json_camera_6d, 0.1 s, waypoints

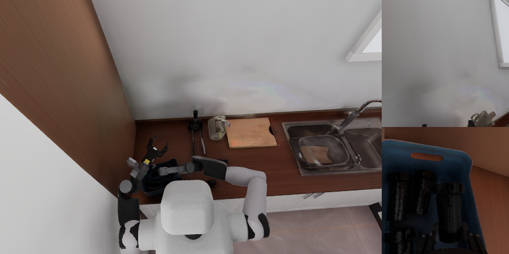R -163 274 1268, -70 23 67, -10 -97 23, 41. L -152 72 1030, 52 -82 24, 84 46 -27, 70. Camera 1281, 0 -57 -82
{"right": {"position": [-0.163, 0.274, 1.268], "rotation": [-0.704, -0.091, -0.704, -0.104, -0.968, 0.229], "gripper": 0.041}, "left": {"position": [-0.152, 0.072, 1.030], "rotation": [-0.109, -0.345, -0.932, 0.844, 0.463, -0.270], "gripper": 0.070}}

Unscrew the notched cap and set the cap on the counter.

{"right": {"position": [-0.144, 0.260, 1.251], "rotation": [-0.697, -0.078, -0.713, -0.109, -0.971, 0.213], "gripper": 0.000}, "left": {"position": [-0.149, 0.080, 1.033], "rotation": [-0.090, -0.320, -0.943, 0.848, 0.473, -0.241], "gripper": 0.070}}
